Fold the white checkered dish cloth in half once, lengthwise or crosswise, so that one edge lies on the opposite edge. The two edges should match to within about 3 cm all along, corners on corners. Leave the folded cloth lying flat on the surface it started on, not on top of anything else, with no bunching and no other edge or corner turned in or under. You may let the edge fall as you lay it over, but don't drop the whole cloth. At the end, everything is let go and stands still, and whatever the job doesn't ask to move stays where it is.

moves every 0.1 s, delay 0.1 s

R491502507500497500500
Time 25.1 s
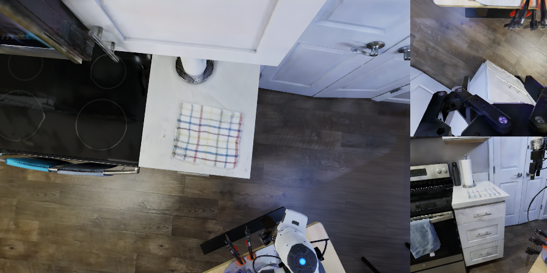C585 R571752192508600499411507456087e591664078

R482504515500493501500
R471506524500489501490
R463507532500487502490
R464506532499487502492
R463507534499487502493
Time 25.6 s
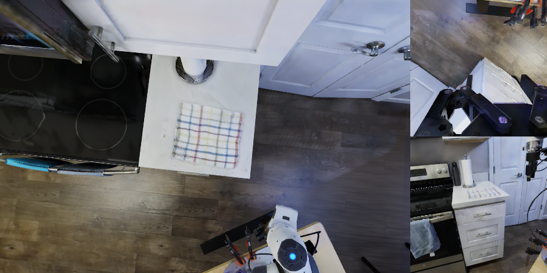C585 R564754197508600500415507448077e591661083

R462507536499486502492
R461507536499486502494
R459508537499485502493
R459509538499485502493
R459509538499485502494
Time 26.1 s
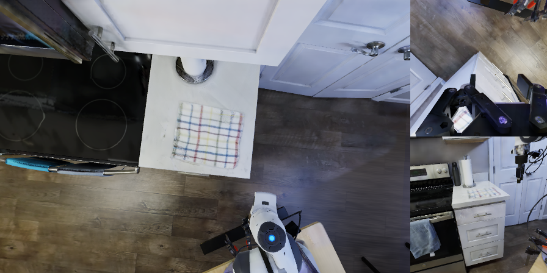C585 R551757207507600500424505435065e586657098

R459510538499485502493
R458511539499485502492
R459511538499485502494
R459513538499485502493
R458514538500485503493
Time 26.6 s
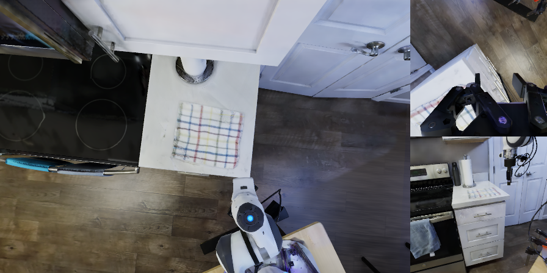C585 R538761217506600500437504422054e579655113

R459514538500485503494
R459515538500485503493
R459515538499485502493
R460516537500485502494
R459518537500485502500
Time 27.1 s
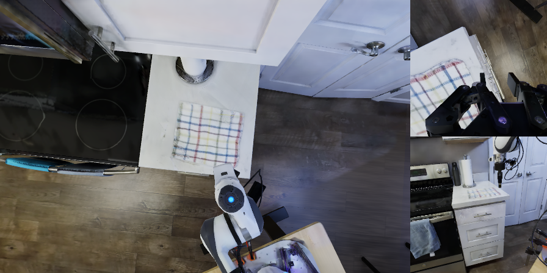C585 R525766228504600500452502412040e570657126

R459520537500485503500
R460520536500485503500
R463520535500486503500
R467518531500488502500
R471516527500490502500
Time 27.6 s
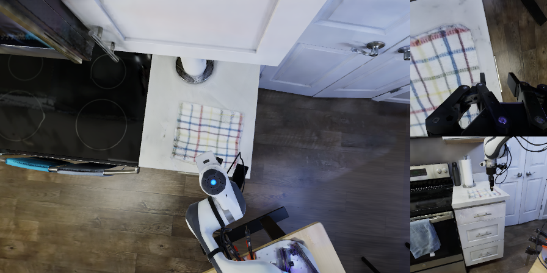C585 R512774238503600500467501405040e561662139

R475513523500491502500
R481508518500493503500
R484506516501494503500
R486505513501495503500
R487504512501495502500
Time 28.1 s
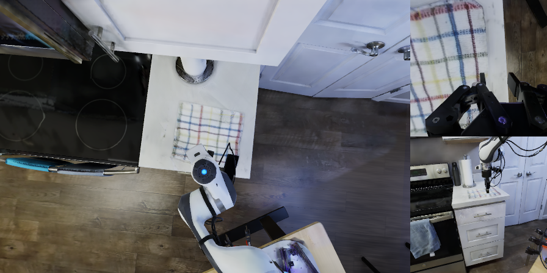C585 R506778243502600499476500403040e556666146

R487505511501496502500
R487505511501496502500
R488505511501496503500
R489505511501496503500
R490503510501497502500
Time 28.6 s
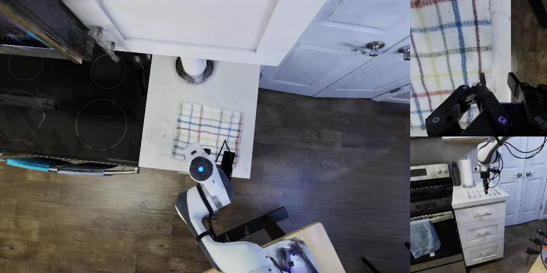C585 R504780245502600499479500402040e555668148

R492501508501497502500
R493500507501498502500
R494499506
R495499505
R495499505
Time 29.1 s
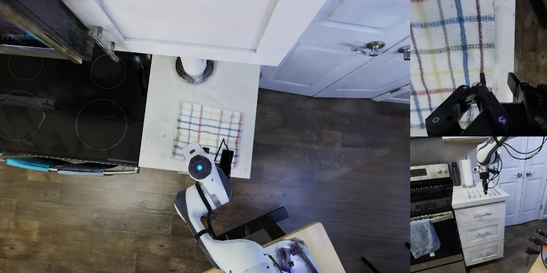C585 R503781246502600500480500402040e554669149

R496499504
R497500503
R498500502
hold
hold
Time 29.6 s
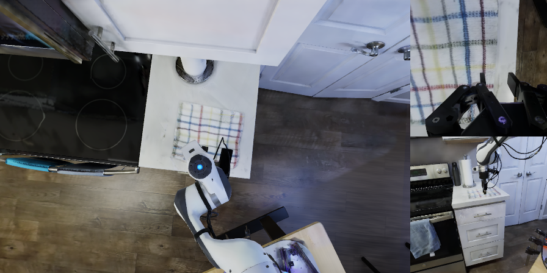C585 R501781247500600500482500402040e554669150

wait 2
R499502500
R498505501
R497507501
R497508501
R497509501499499500500
R497508501
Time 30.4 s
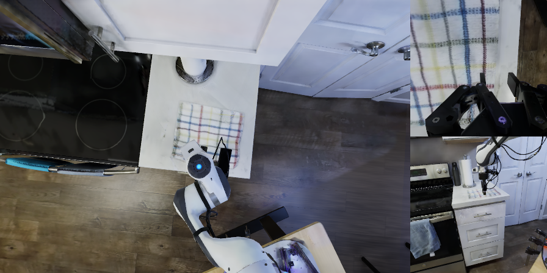C585 R501783248500600500482500402040e553670150

R498509502
R499509502
R499509501
R500509501
R500509501
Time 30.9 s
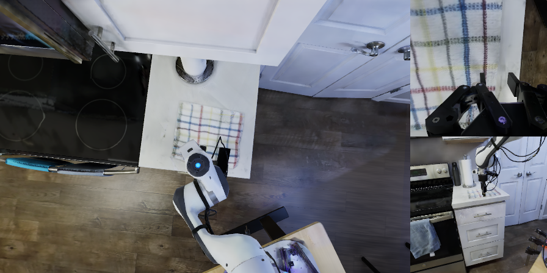C585 R500786248500600499483500402040e552671152

R500508500
R500508500
R501509500
R501508499
R501509499
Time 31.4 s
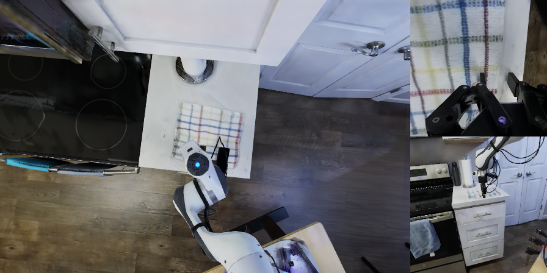C585 R499789248500600499483500402040e551672153

R501512499
R501514499
R500500500
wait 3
R501501499500500500460
R501501499500500500460
R501501499500500500461
R501502497499500499471
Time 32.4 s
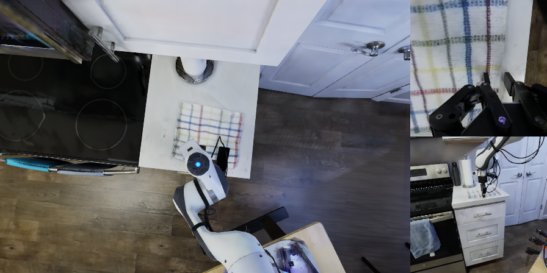C585 R499789249500600500483500402024e551672153

R500503496499500499480
R501503496499500499489
R502503497499500499491
R502502497499500499491
R502502497499500499491
R502502497
R502502497
R502502497
R502502497
R502497498
R502491498
R502483500
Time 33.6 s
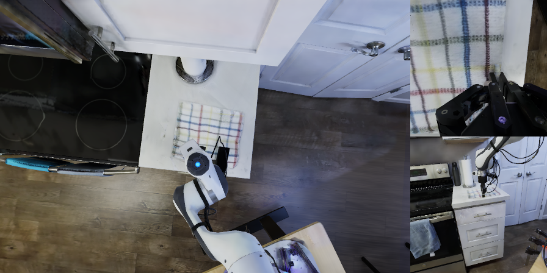C585 R499789249500600500483500401009e551672153

R502476502
R502468505
R502460509
R502464509
R503471509
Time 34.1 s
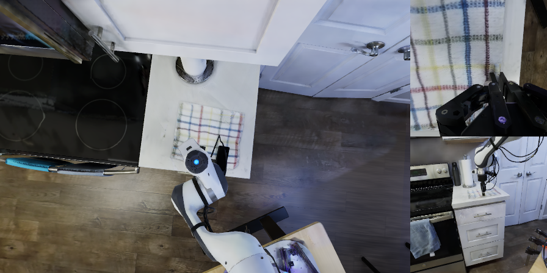C585 R499785248501600497483498402009e552672153

R503479507
R503484505
R502485505
R502485505
R502486505
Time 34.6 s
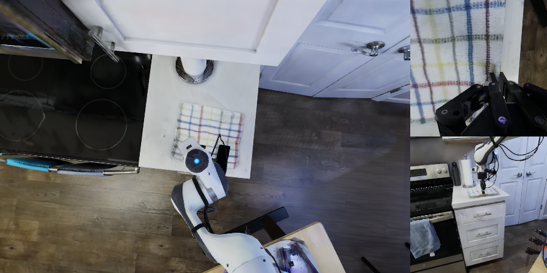C585 R499781249501600498482498402009e552671152

R502489503
R502494501
hold
R501502500
R501503499
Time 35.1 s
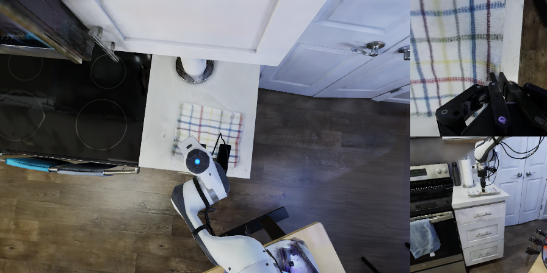C585 R500777251500600499483499402009e553670151

R500503499
R500503499
R500503500
R500502500
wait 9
R500492506501500500491
R501482511502500500491
R503469523504500500491
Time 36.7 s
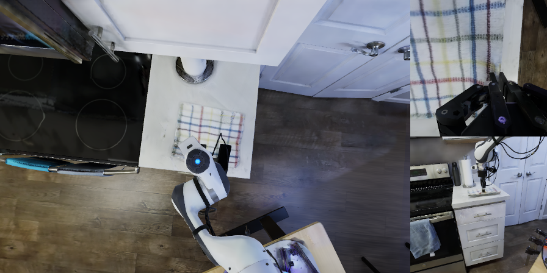C585 R500778251501600499483500402009e553670151

R505458532504500500491
R507458537504500499491
R508463541503500499491
R507473540
R506484544502500499491
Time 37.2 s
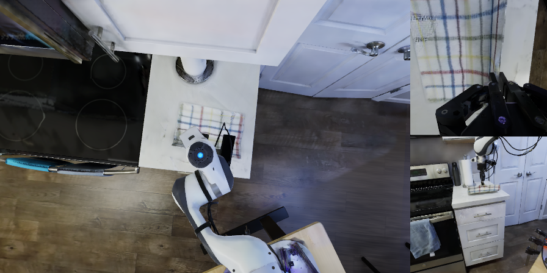C585 R503764262501600506483506402009e554671153

R506491548
R505495547502500499491
R505500549502500499491
R505504551502500499491
R504506548502500499491
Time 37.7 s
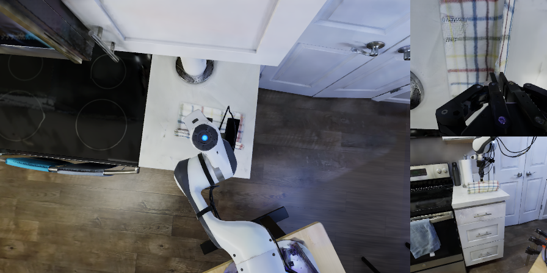C585 R506761277501599510482510402009e552677161

R504512548
R504517548502500499491
R503519545
R503525542
R502529539
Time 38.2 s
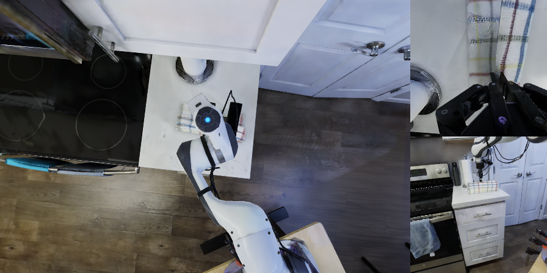C585 R509766292502599514482514403009e550689171

R501530536
R499521527
R498520520
R497519515e500530515
R497517512
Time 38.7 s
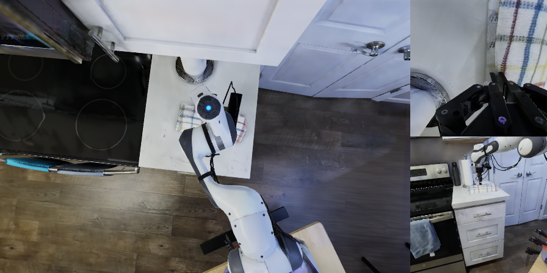C585 R510776302504599514483515403009e549703180

R497515510
R498512508
R498510507
R498508505
R497508504e502511505
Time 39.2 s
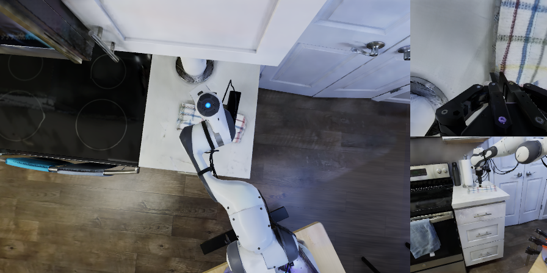C585 R510782305504599514483515403009e549709183

R497508503
R497508503e502509504
R497506502
R497504502e502505503
R498502501
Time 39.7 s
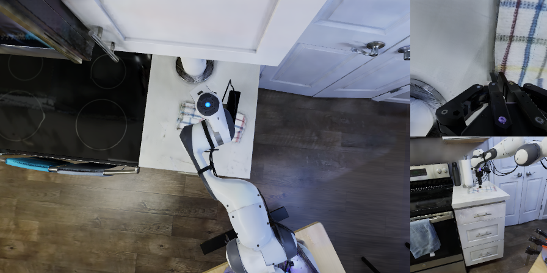C585 R510785306505599514483515403009e549712184

R498502501e503503502
R498502501
R498502501
R498501501
R498501501
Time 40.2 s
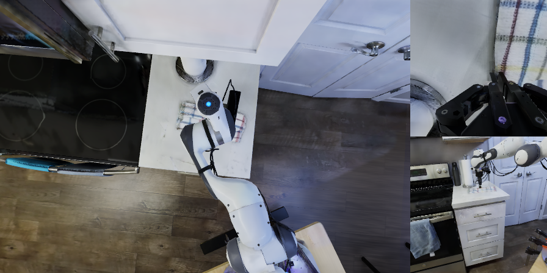C585 R510785306504599514483514403009e549713184

R497501501
R498500500e500497499
R498500499e499496498
R498500499e499494498
hold
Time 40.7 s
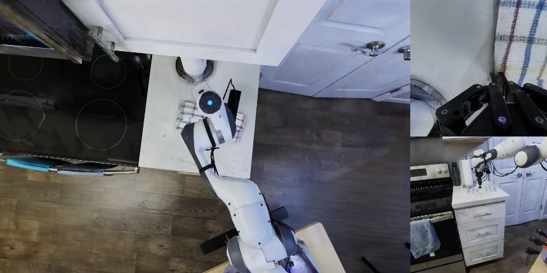C585 R510785307502599513483513402009e550714185

Re499494498
Re499493498
R500500499501500500520e499493498
R500500499501500499520e499493498
R500500499501500499520
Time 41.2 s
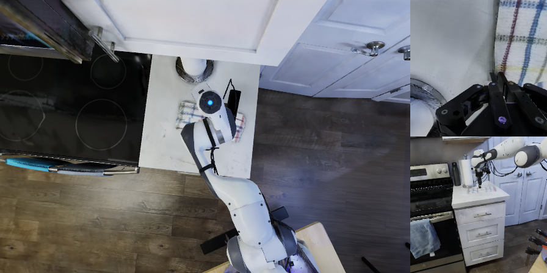C585 R510785307502599513482513402013e550714185

R501499499501500499512
hold
R502498500
R502497500
R502496499
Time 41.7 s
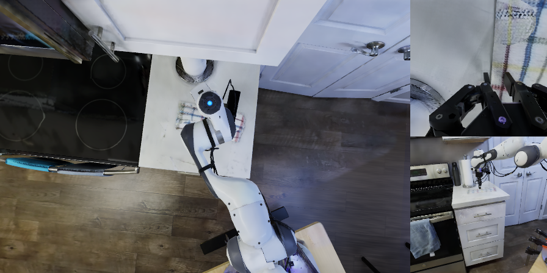C585 R509786307502599513483513402029e549714184

R502496499
R501498499
hold
hold
R500495500500501500509
